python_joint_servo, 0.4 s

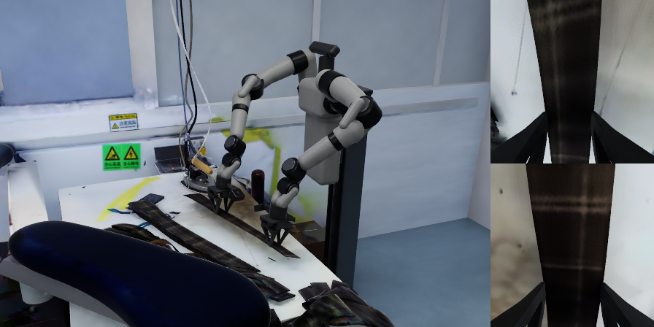R joints -75 -10 -107 -58 37 32 -34, 444 81 57, 11 4 -99, 95 30 11, 46. L joints -43 79 -69 -108 2 29 -39, 352 373 57, 11 3 -99, -97 -23 -11, 37. Camera 918 1636 837, -32 -88 -34, -94 34 0
right.servo_j([-1.318, -0.181, -1.866, -1.015, 0.644, 0.560, -0.600])
right.gripper.move(0.046)
left.servo_j([-0.750, 1.382, -1.203, -1.885, 0.039, 0.510, -0.682])
left.gripper.move(0.037)

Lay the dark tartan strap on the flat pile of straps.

right.servo_j([-1.285, -0.187, -1.850, -0.849, 0.536, 0.438, -0.562])
right.gripper.move(0.001)
left.servo_j([-0.749, 1.269, -1.145, -1.844, 0.024, 0.601, -0.593])
left.gripper.move(0.000)
